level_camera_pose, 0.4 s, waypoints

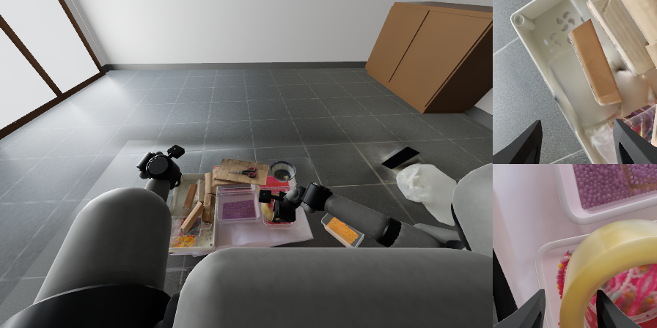R 105 621 316, -38 93 0, 17 7 98, 36. L -286 511 407, 3 93 36, 89 14 -43, 49. Base. Camera 894, -1 72 69, 100 1 0
R526655329462593500517507598036 L429628352503593536589514457049 B500500500

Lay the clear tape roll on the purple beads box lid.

R526655329462593500517507598000 L429628352502593536589514457050
